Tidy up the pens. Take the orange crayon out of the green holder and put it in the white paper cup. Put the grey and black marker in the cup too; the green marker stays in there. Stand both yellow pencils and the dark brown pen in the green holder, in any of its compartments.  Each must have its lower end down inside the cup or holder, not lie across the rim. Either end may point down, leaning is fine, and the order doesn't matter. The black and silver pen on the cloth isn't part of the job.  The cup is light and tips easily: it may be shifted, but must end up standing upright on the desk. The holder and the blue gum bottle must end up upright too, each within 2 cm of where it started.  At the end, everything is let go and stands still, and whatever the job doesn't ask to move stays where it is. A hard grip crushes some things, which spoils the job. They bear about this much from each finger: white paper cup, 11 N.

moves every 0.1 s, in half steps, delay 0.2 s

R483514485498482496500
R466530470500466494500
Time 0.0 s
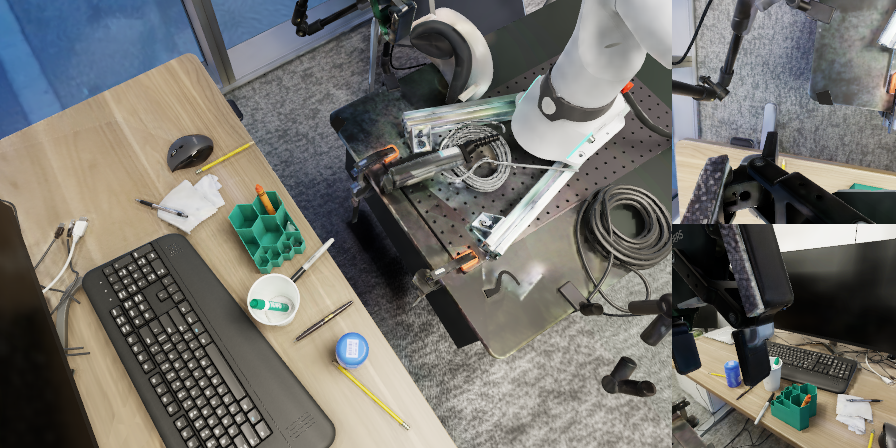C570 R505634380495597524558523422089e620528381

R441552446497442488500
R423570432496426484500
R408580423494418481500
R400584420494414479500
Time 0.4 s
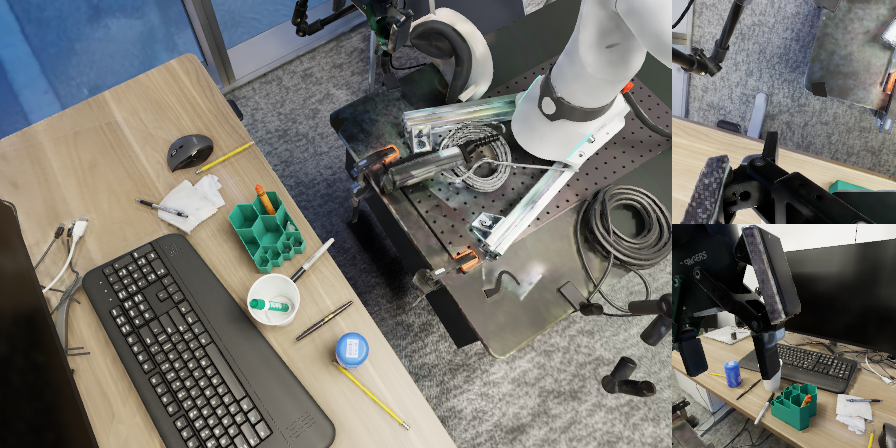C570 R502638375493597522572521434089e615527380

R396584419494412481500
R392584421494412481500
R394584420495412483500
R394584420493410483500
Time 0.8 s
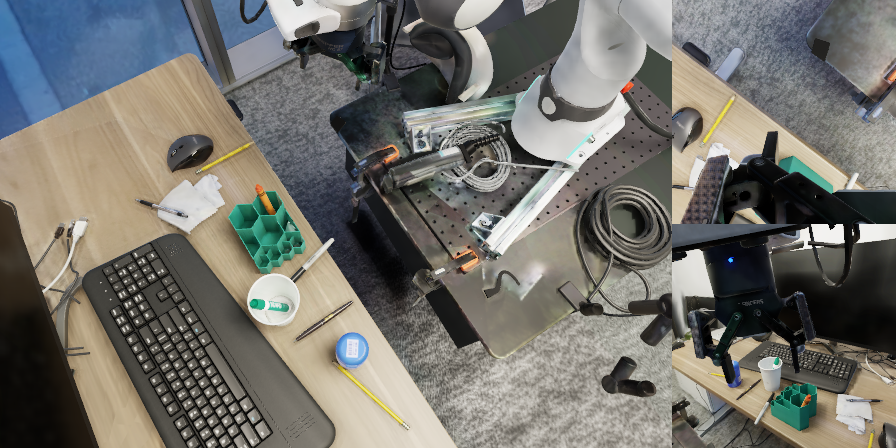C570 R491650363493599516595512471089e596525376

R394584420494410485500
R396584419492410486500
R398586418491410489500
R399588416489410489500
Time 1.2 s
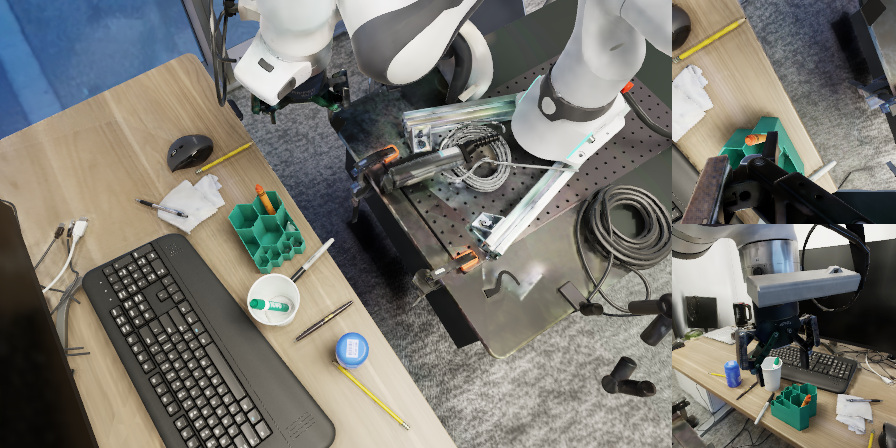C570 R479661350496600509599503515089e576528365

R407582425490418491500
R416574437491428493500
R437552461494452496500
R457530479495474498500
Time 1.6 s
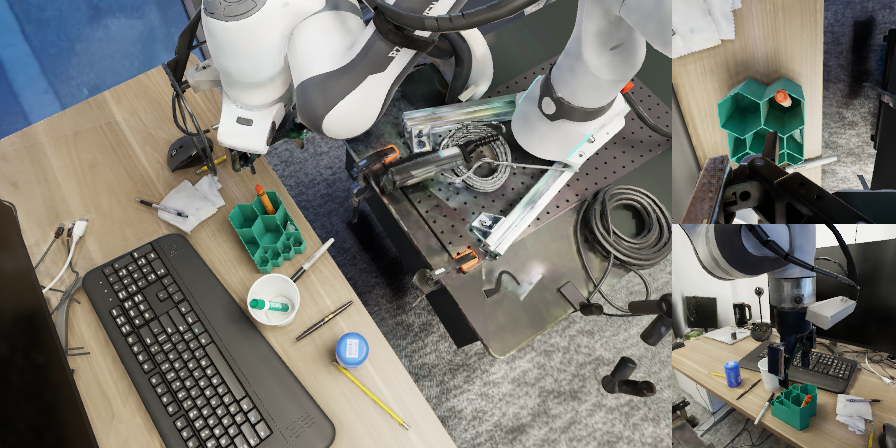C570 R467673339499600503583499556089e561535356

R474512489496488500500
R484500493496494500500
R490496496
R493496494
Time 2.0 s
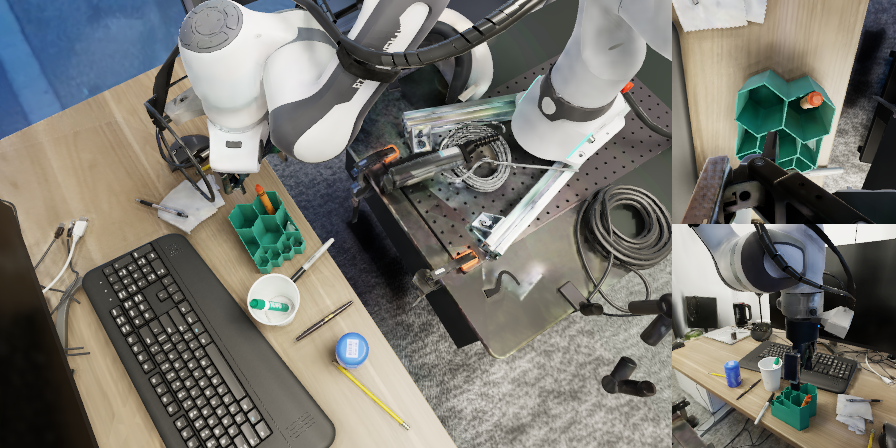C570 R462678335500600502574499568089e553540353

R497498497
hold
hold
hold
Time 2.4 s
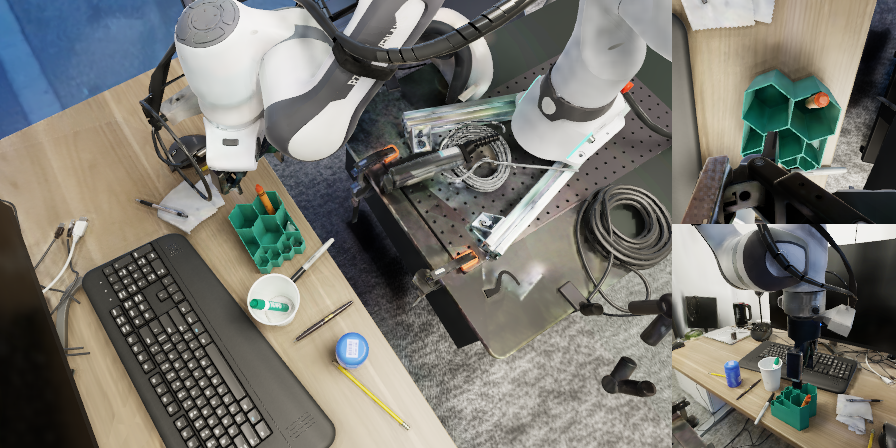C570 R461678335499600501573500569089e553540354

hold
hold
hold
hold
hold
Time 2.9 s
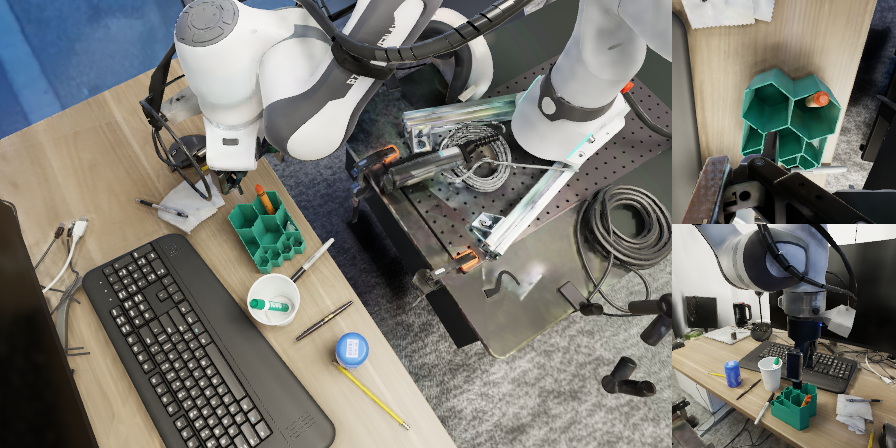C570 R461678335500600500573500569089e553540354

R493534503500516500460
R485568506500530500460
R483600507501534502460
R479620506502530504460
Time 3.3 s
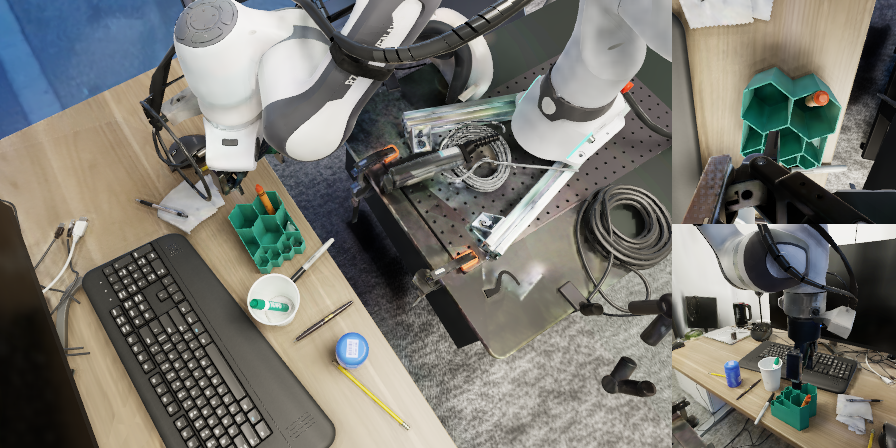C570 R461679335501600500574500567082e552542353

R482594503502520504466
R483558500502512504476
R482522499500508504486
R483498496500506506495
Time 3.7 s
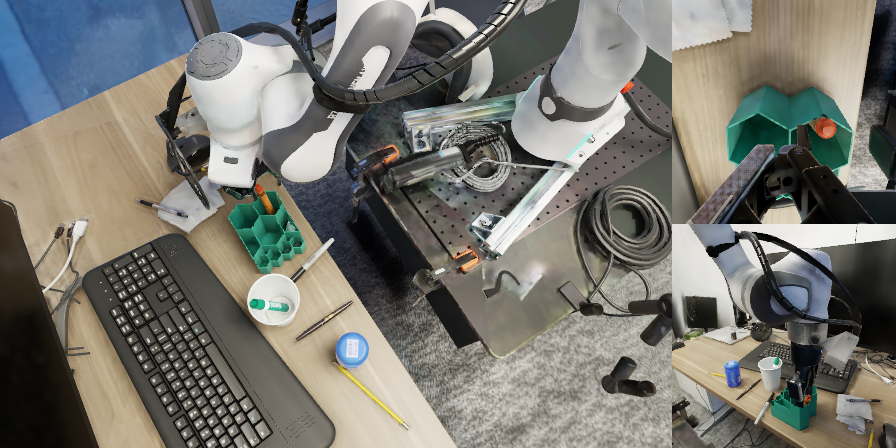C570 R461694336502600500582498558044e545548351

R488494496500506506500
R495498498500506504500
R497500499502504504466
R500500500501502502466
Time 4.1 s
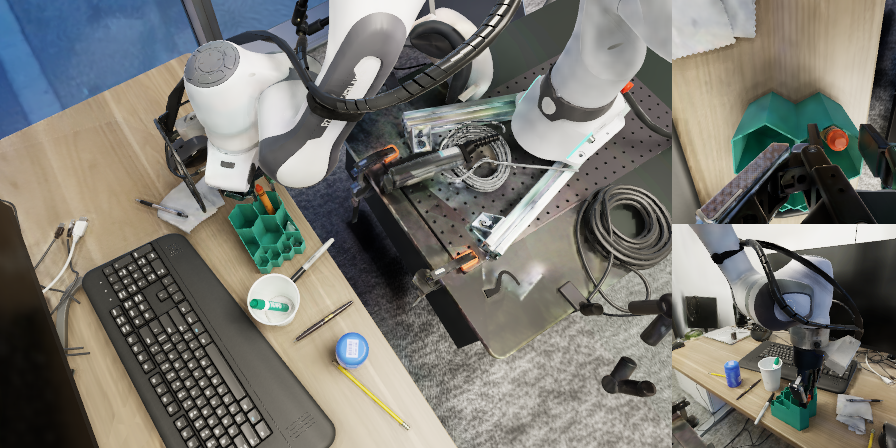C570 R459695336501600500583499556034e543550350

R501502502501500502468
R503502503501500502478
R503502503501500502486
R503502503502500499486
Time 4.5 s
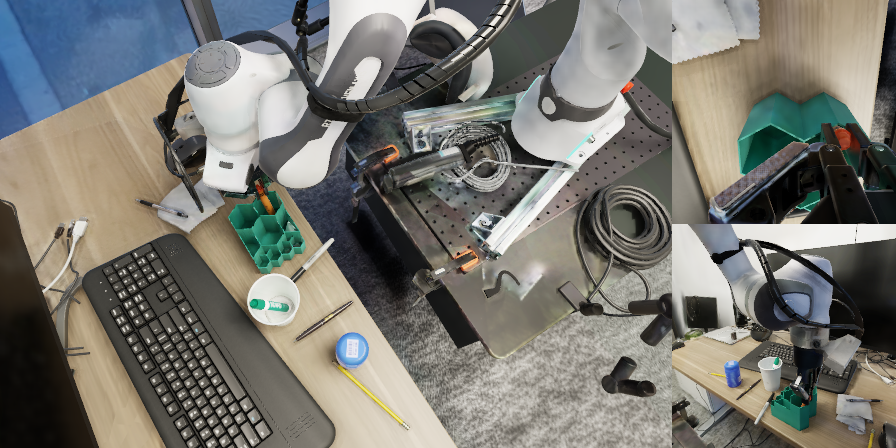C570 R458695335500600500584500555014e543550350

R501464508502498499486
R497426514
R496372517
R497328519
R512314476506504500490
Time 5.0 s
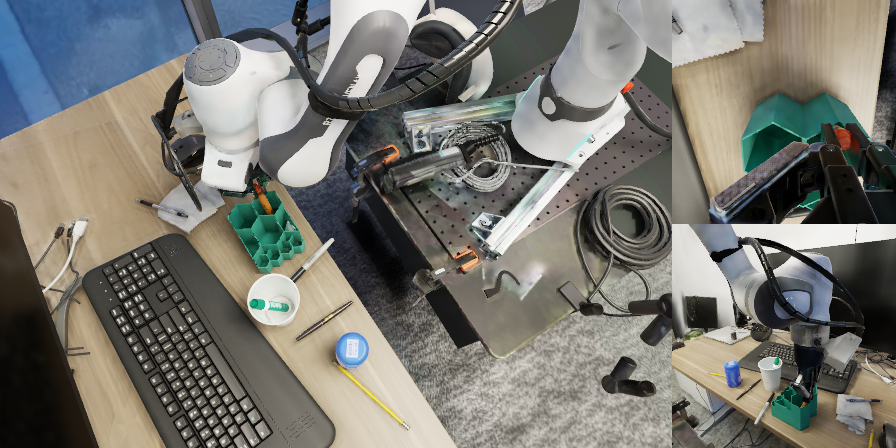C570 R457692335499600500584501555014e544548351

R528320430513506499490
R544358379517510504490
R552394341520510507490
R554440325520512513490
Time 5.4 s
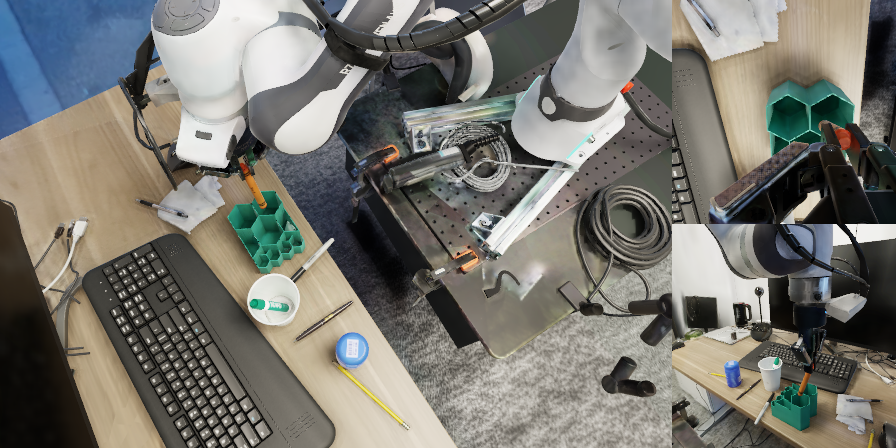C570 R456669331497600502585501553014e554540353

R550472324521514515490
R539506351521514515490
R525528375522514513490
R506528429518510508490
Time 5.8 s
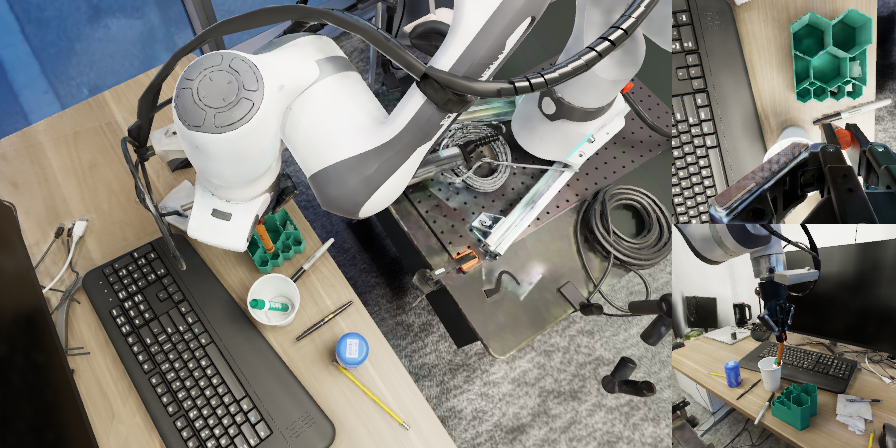C570 R465660304490599511587504549014e562537347

R490518470512506504490
R480504498509504501490
R479492511506504500490
R482486509506502500490
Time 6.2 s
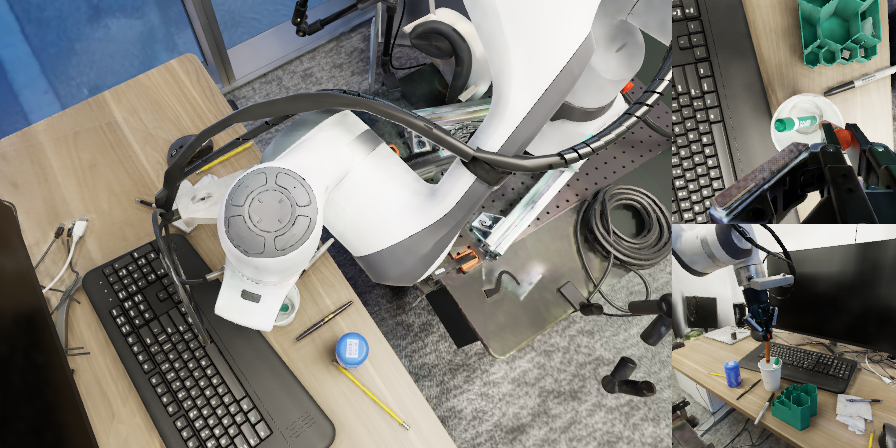C570 R469664290486598516589505545014e562540340

R487486510506502500490
R490490506
R494496502
hold
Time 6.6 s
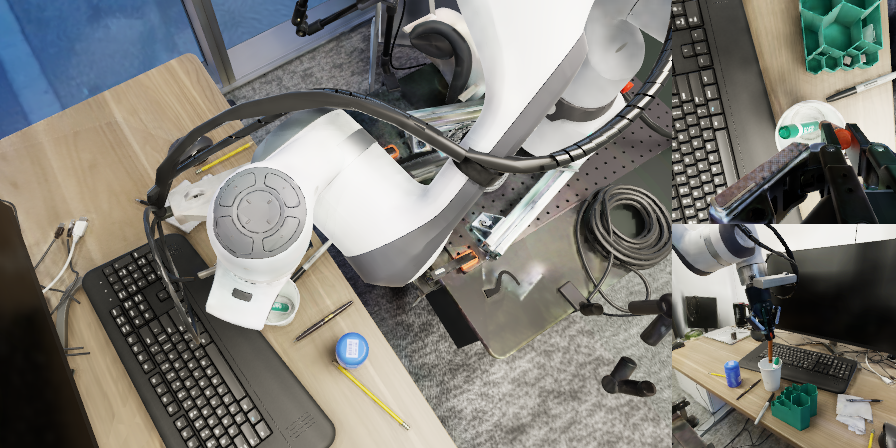C570 R467663291486597518589505544014e561540339

R501504497
R501504497
hold
hold
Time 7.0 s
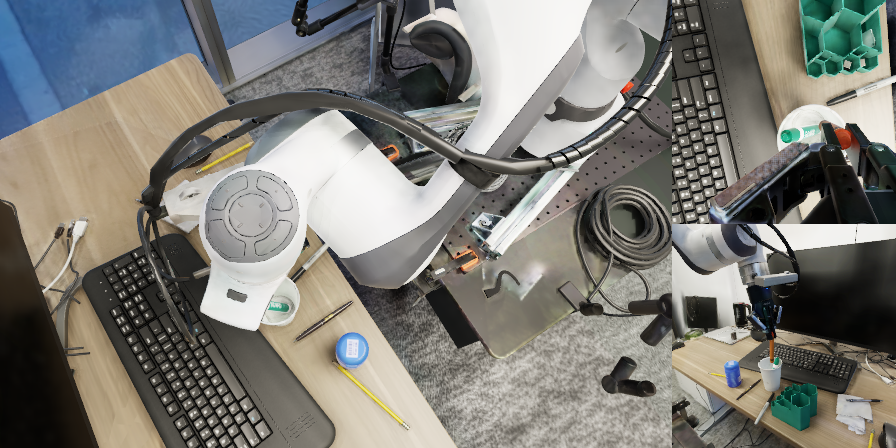C570 R467663292486597519590504544014e561541339

hold
hold
hold
hold
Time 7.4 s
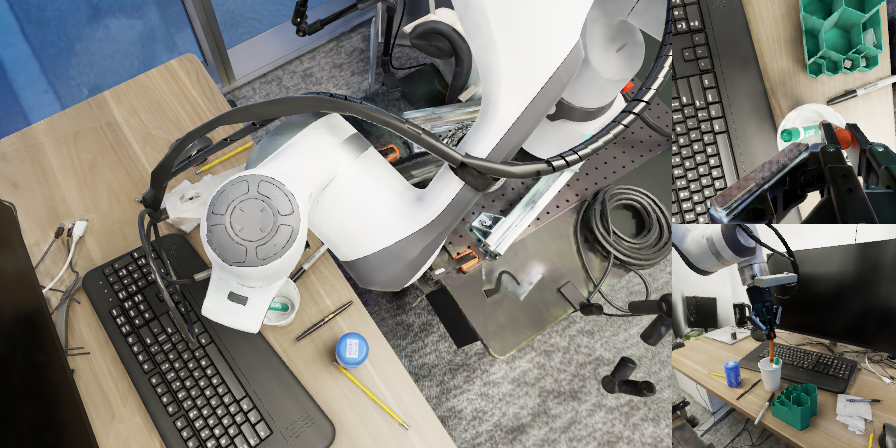C570 R467663291486597520590504544014e561541338

hold
R502516499
R502534499
R501572497
R500604496
R499622492
R497628493
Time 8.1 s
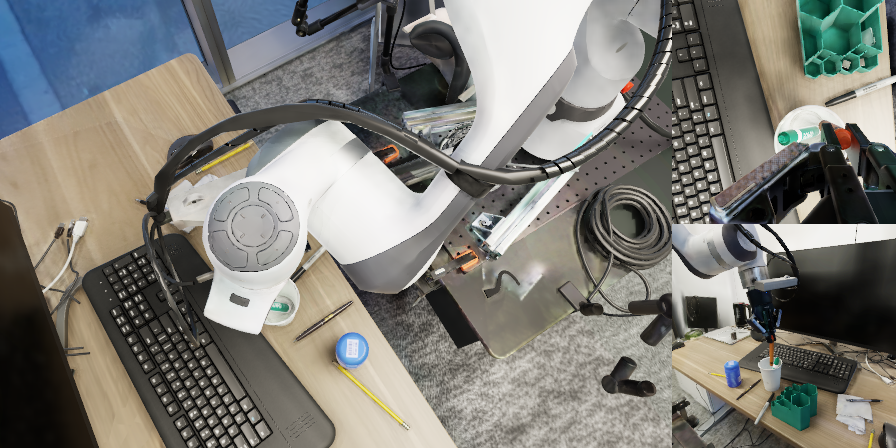C570 R467667292487597520590503544014e559542337

R497602493
R495576493
R491540493
R489516494
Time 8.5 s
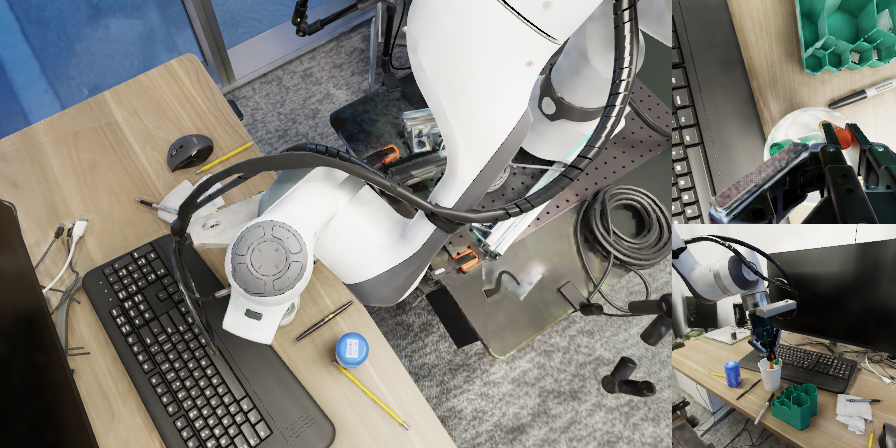C570 R468684291487597521590502544014e554549332

R489504494496500502514
R491500493496500502514
R492502497496500502514
R495504498496500502507
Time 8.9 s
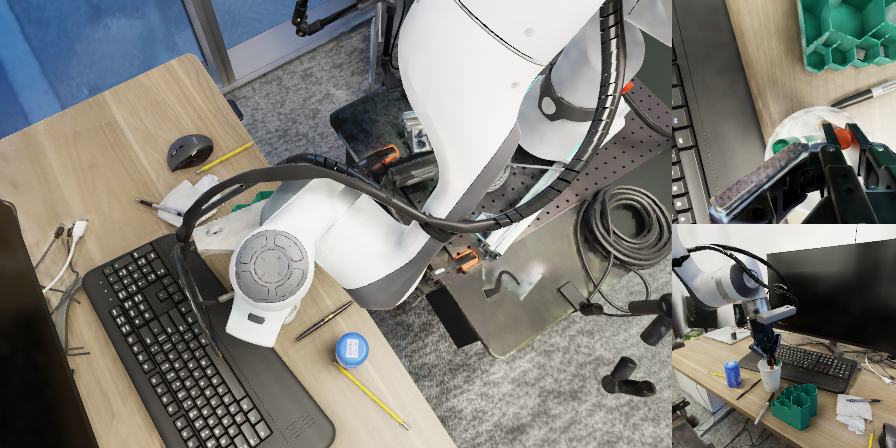C570 R468687291487597521590502544018e553551330

R500472496
R503438492
R518434491494510500500
R535436490492520501500
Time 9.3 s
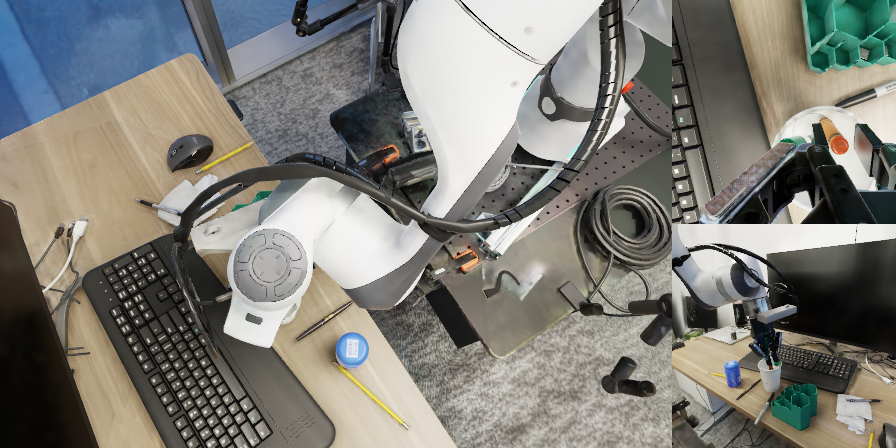C570 R467687290486597520590503544028e553551331

R569470494485544500500
R600506496478564498500
R621528494471578497500
R625538490467586498500
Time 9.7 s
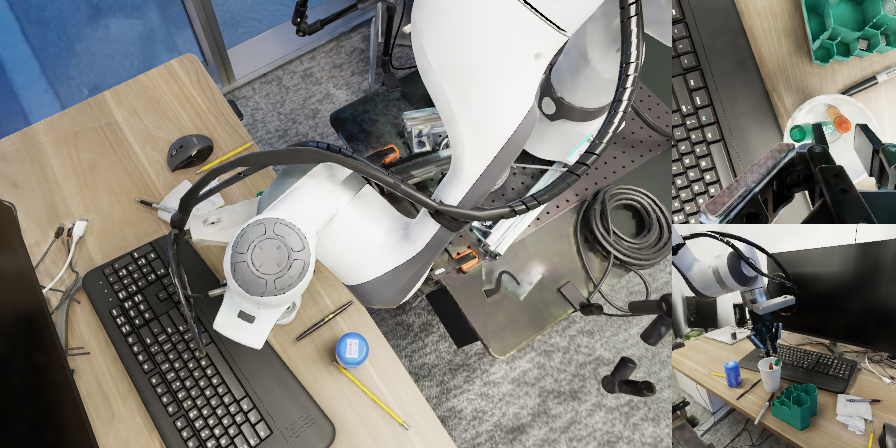C570 R468680288486597518594508532028e555547333

R617536491465588499500
R609530492466590501500
R594524497467590503500
R584520498467592503500
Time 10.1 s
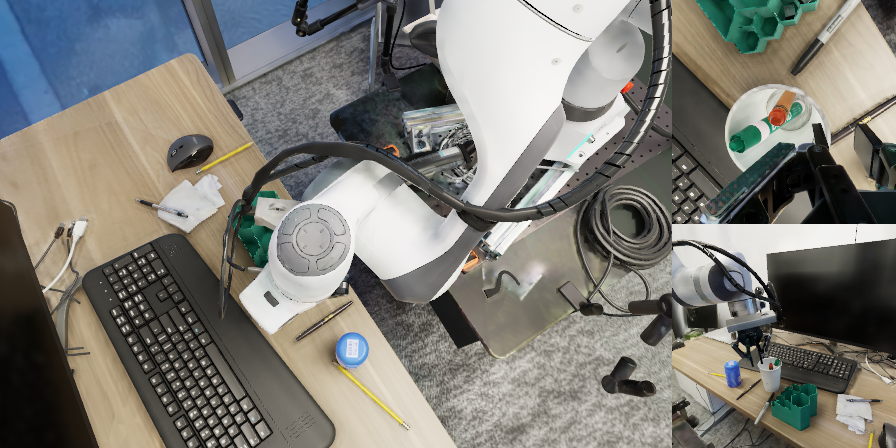C570 R482688286491599508599510490028e558545333

R571518499467592505500
R563518500467592505500
R553514502472582505500
R546512503474574504500
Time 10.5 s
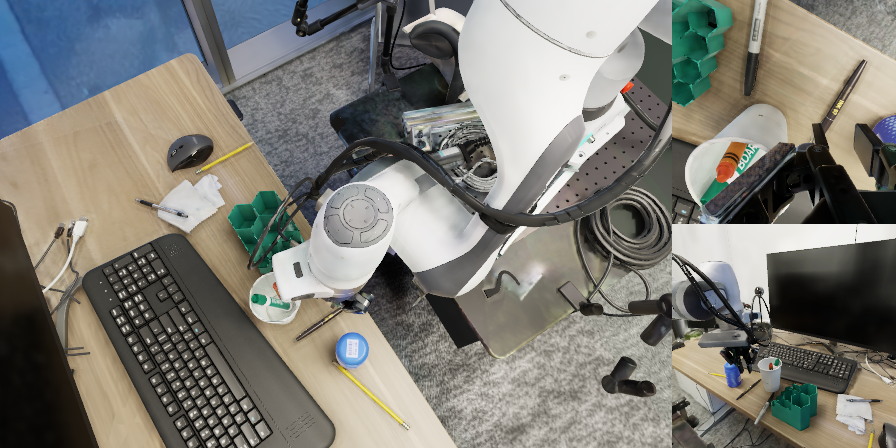C570 R491694284489599496583507445028e560545332

R532504504484550502500
R524500505490530502500
R516496507496514500500
R511496506498508501500
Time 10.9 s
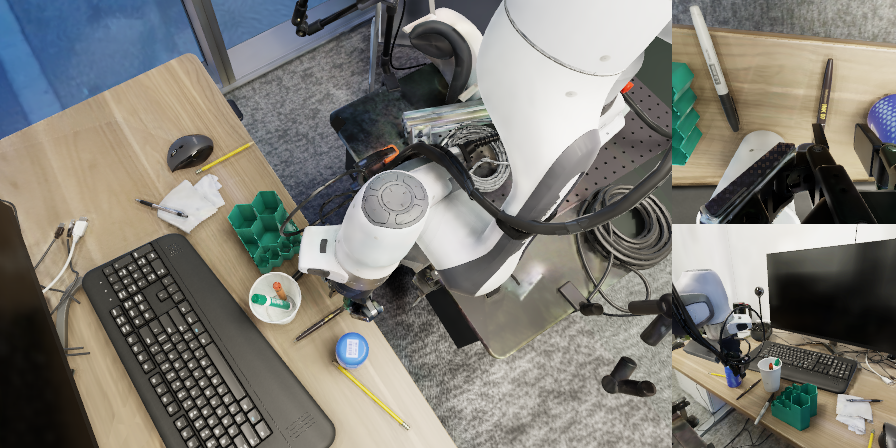C570 R495696283484598489561501421028e562545330

R509496507
R509496507
R509496507
R507494508
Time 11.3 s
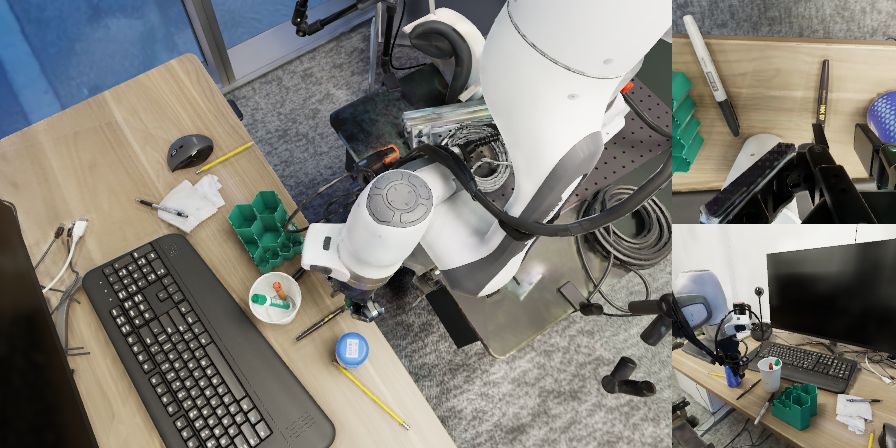C570 R496696283483598489557501418028e562544330

R504494505
R502492504
R501492502
R501494502
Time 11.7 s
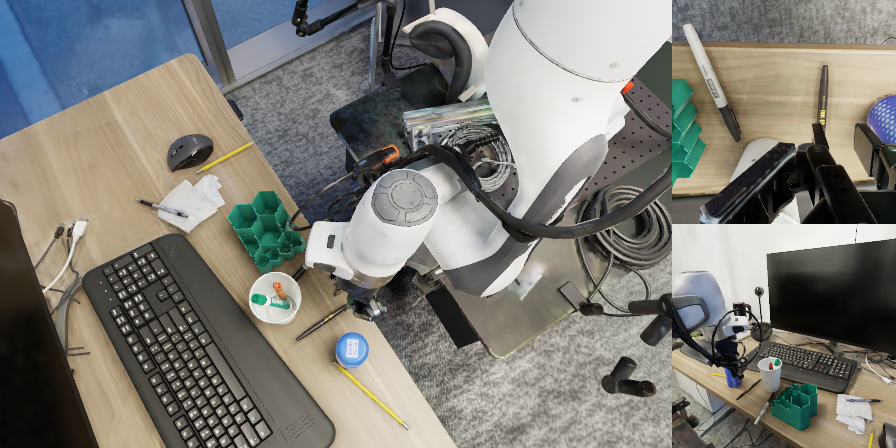C570 R497696284483598489556501417028e563544330

R503496501
hold
hold
hold
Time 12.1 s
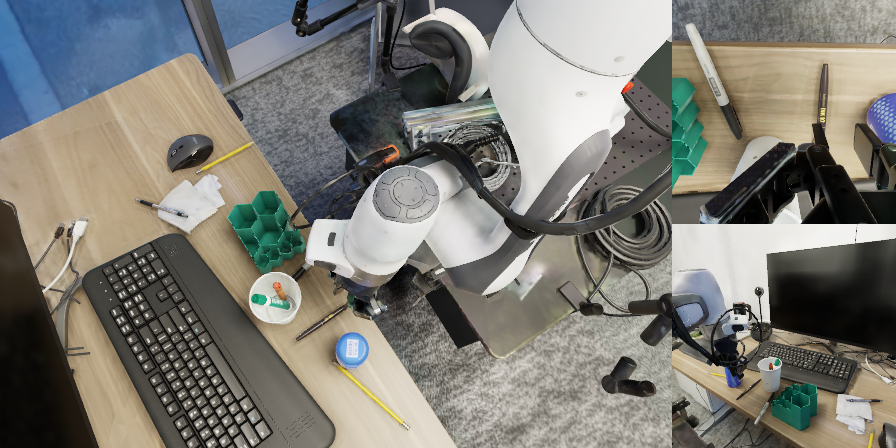C570 R497695284483598489556501417028e563544330

hold
hold
R499522498
R499544498
R499582498
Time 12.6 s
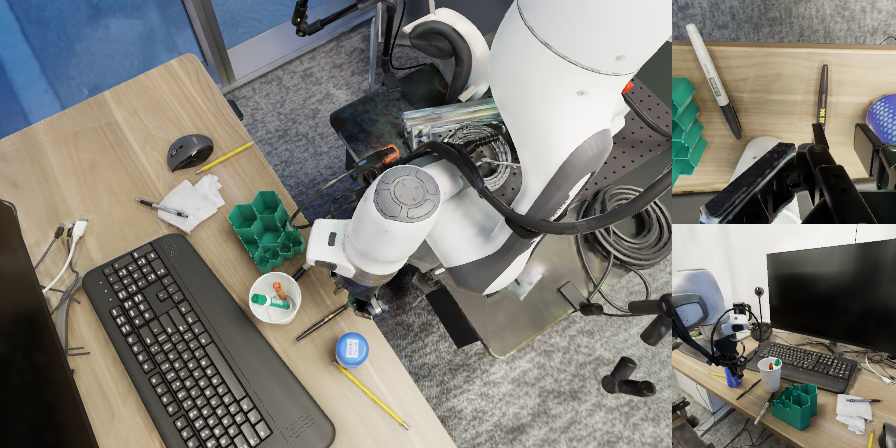C570 R497695284483598489557501418028e563544330

R497616497
R490624496
R484620493
R480588489
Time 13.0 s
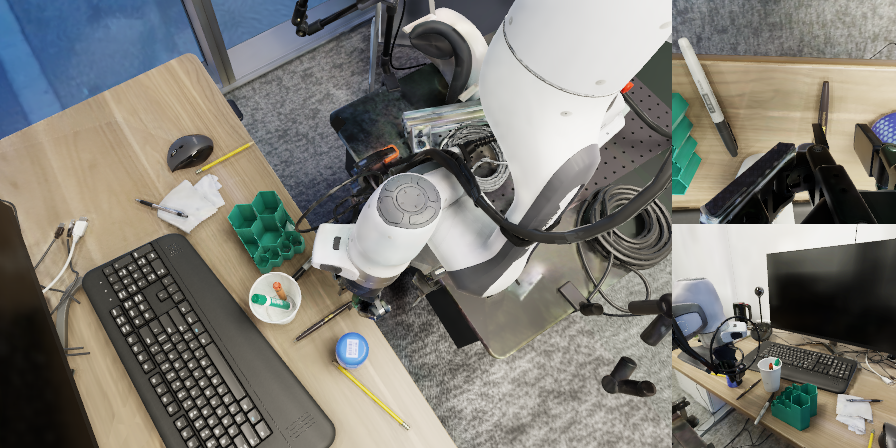C570 R499703285483598490557501418028e560547328

R481556484
R482532482
R484518481494502500500
R488512487
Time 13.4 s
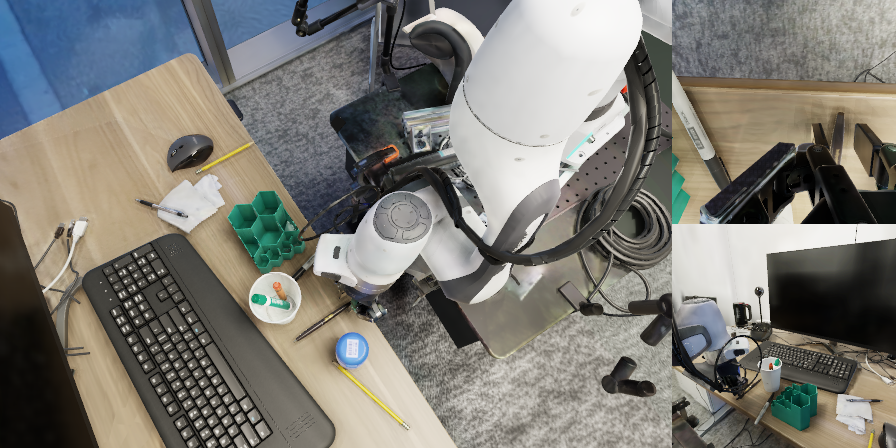C570 R499714286483598491557502418028e554556323

R491510495
R498512501
R503512501
R504512500
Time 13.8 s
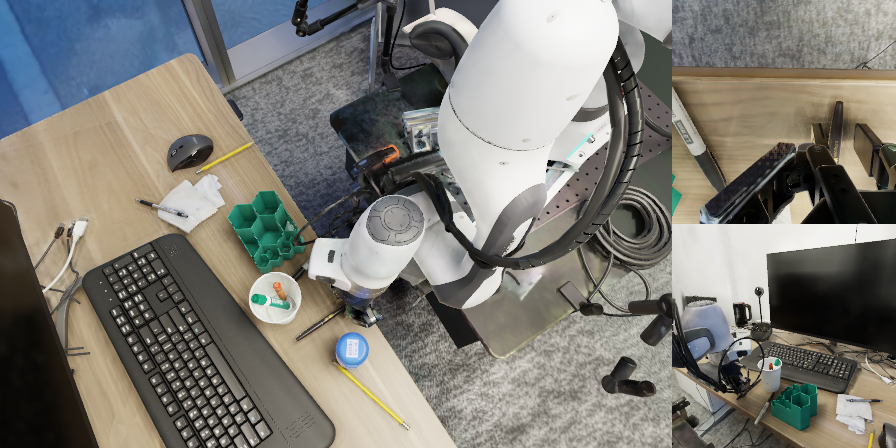C570 R497715284483598488556500417028e551558324

R504510500
R504508500500500500472
R503506501500500500472
R503506503502500499474
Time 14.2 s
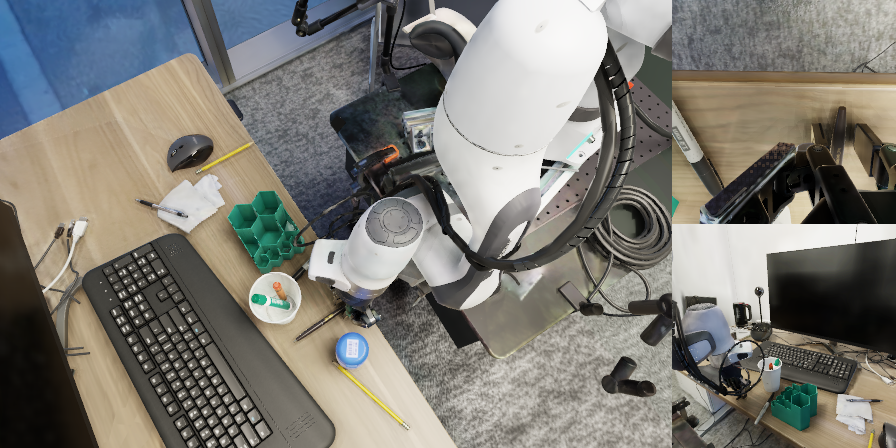C570 R497717284483598488556500417027e550559323

R502506506502500499484
R503464507504500498492
R503422507504498498492
R503364512510490492492
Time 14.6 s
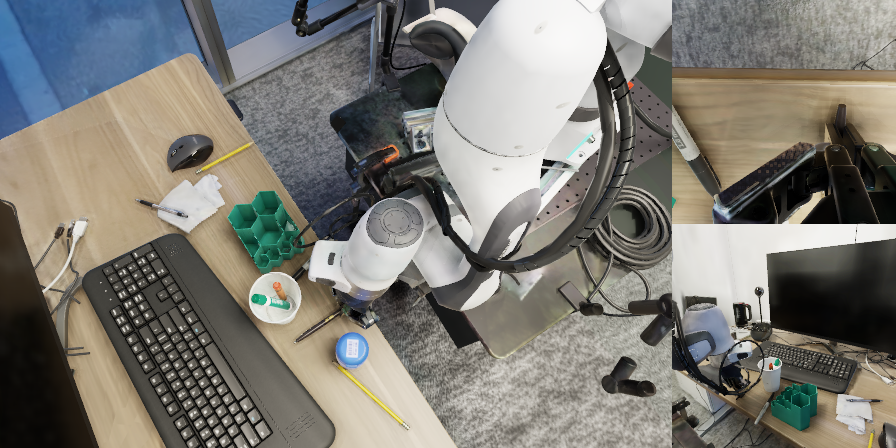C570 R497717283483598488556500417008e550559324

R509316518516480485492
R515290533528464473492
R521286546536452466492
R513304575549448461492
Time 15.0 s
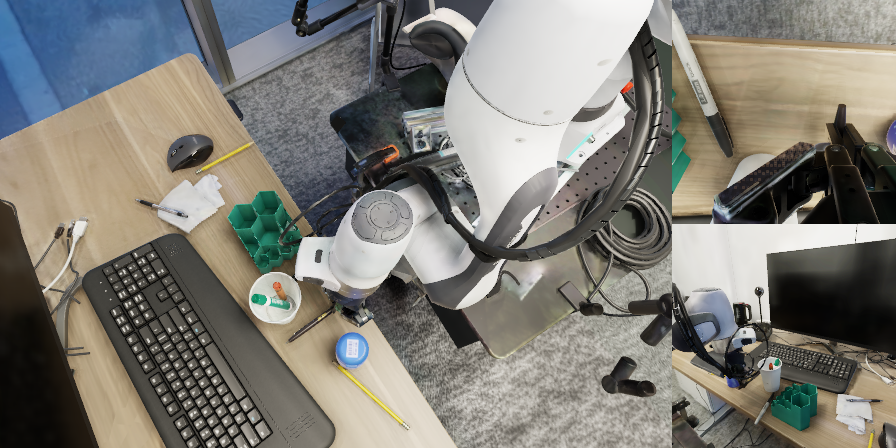C570 R493704283486599491561501421008e556551327

R497328594557446460492
R471362626568454460492
R448390644577462462492
R425422660585470465492
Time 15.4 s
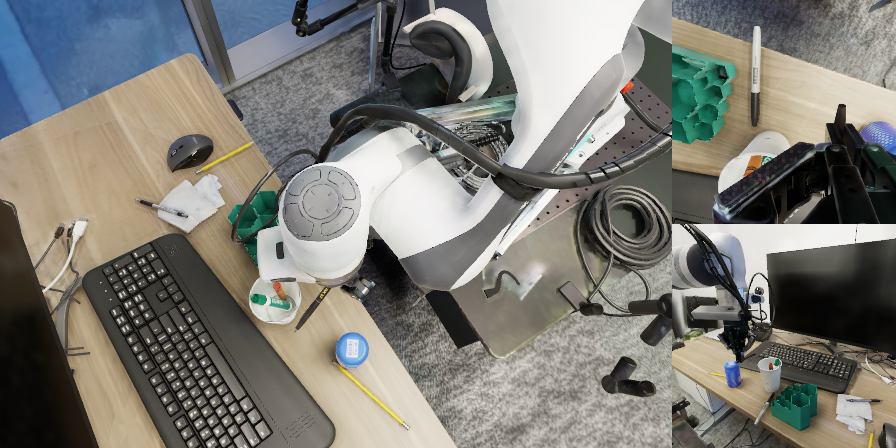C570 R493676292506599511580502440008e566538338

R405446666590474468492
R389478664591474469492
R377498660593474469492
R381516639584476472492
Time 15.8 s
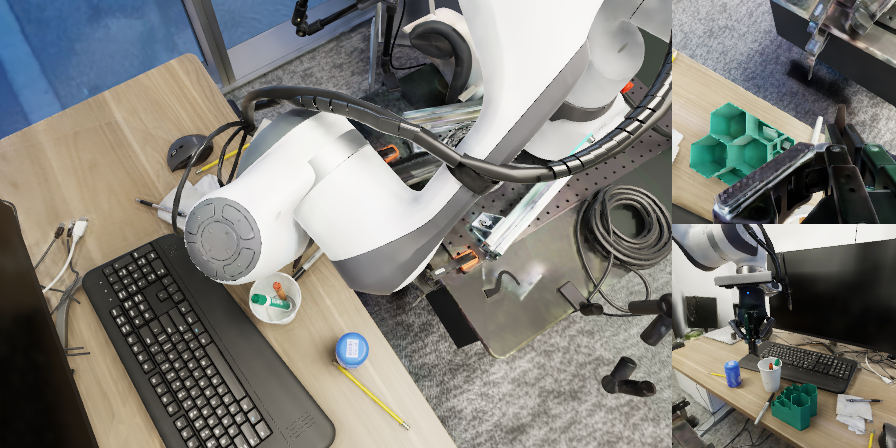C570 R485662315519585549590505457008e561543335

R388522619577478477492
R420510574553484487492
R448492536535490496492
R470474510520496502492
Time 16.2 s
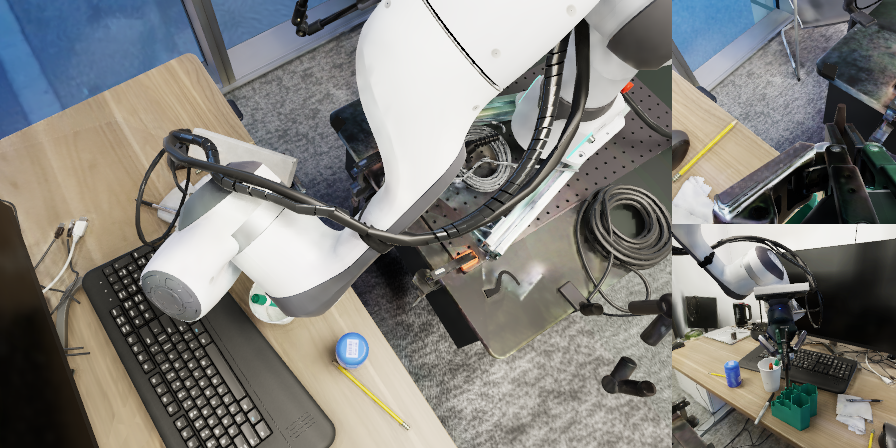C570 R471667336522558578596504471008e548560325

R482458499513498506492
R487454501511498506492
R491458504511498506492
R495468504509498505492
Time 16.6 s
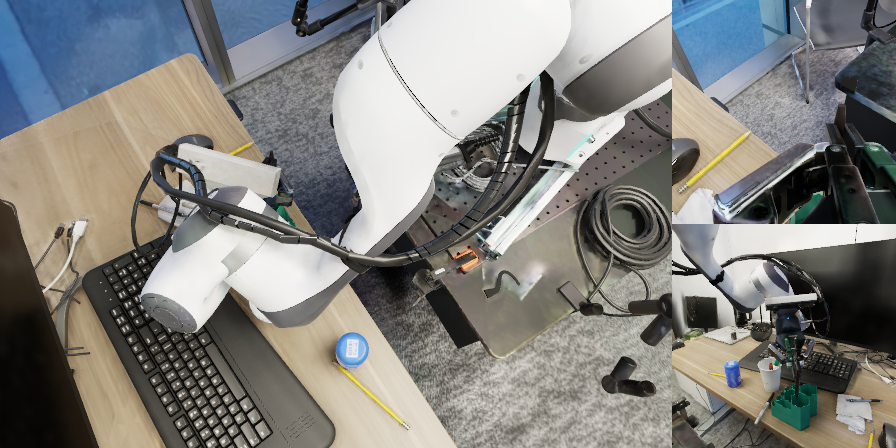C570 R466669339521552583596503474008e544568322

R502480504506500504492
R505490502
R505496502
R505500502
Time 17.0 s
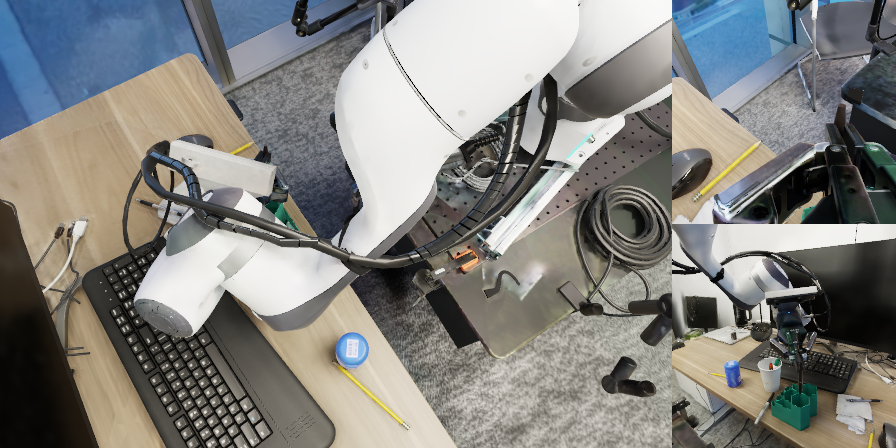C570 R465665339519549585597506475008e544568321

R505502502
R505502502
R505502502
R505502502
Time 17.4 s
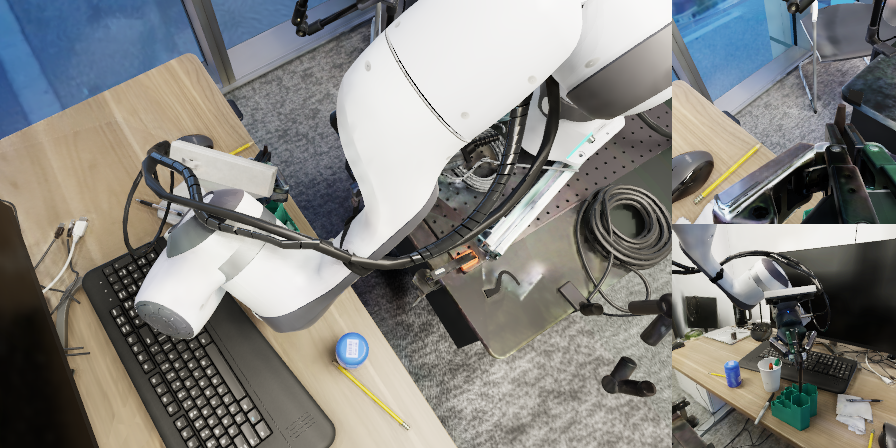C570 R465665339519548586596507475008e544568321

hold
hold
hold
hold
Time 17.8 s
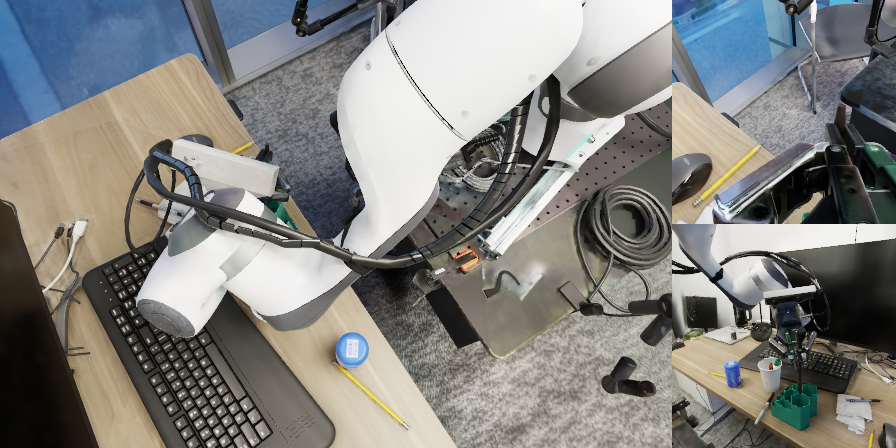C570 R466665339520548586596507474008e545568321

R498502496
R497504497
R497504497
R497504497
R497504499
hold
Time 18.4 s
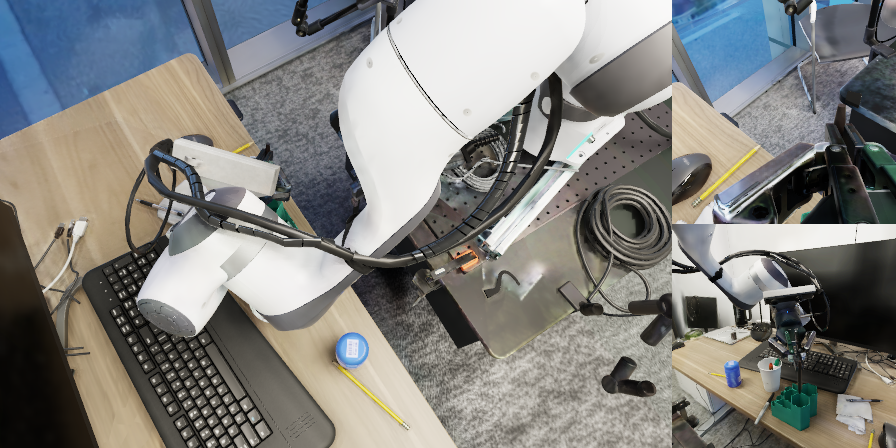C570 R466664339520548585596507474008e545568321

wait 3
R499520498
R497536497
R495572493
R492604490
R489622489
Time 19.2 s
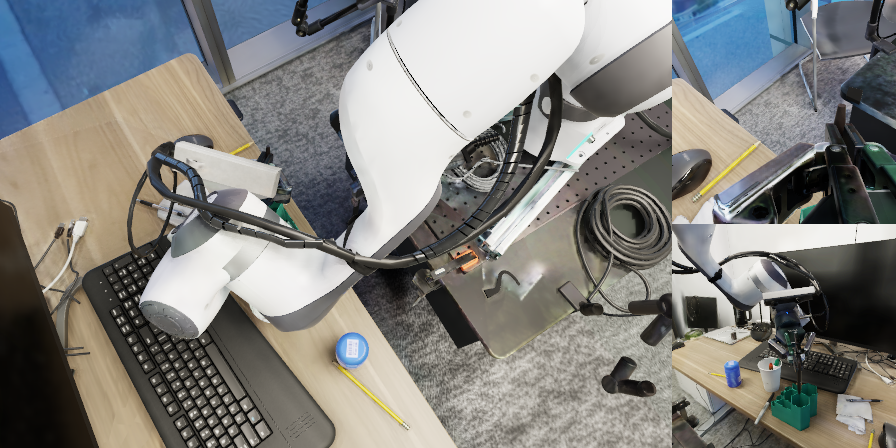C570 R466666339519549585597507475008e544569321

R487626488
R484604487
R484582487
R484550487
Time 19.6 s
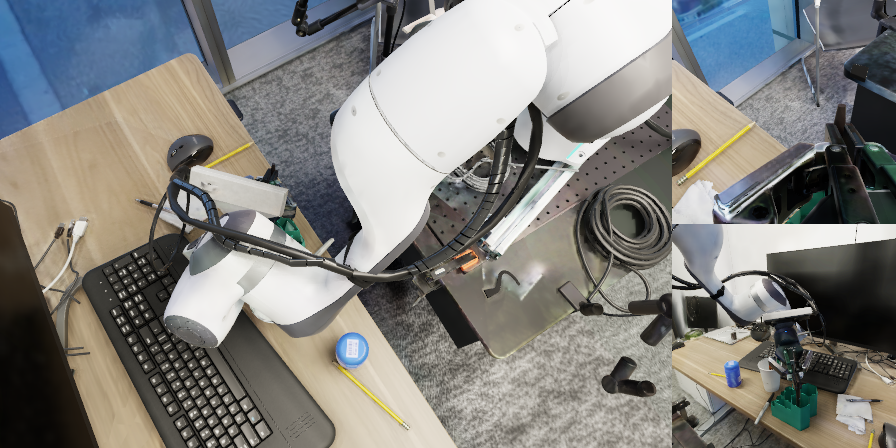C570 R466681338517548586597507477008e542576319

R487530488497506499492
R489518489497506499516
R492512490497506499516
R495512493497506497516
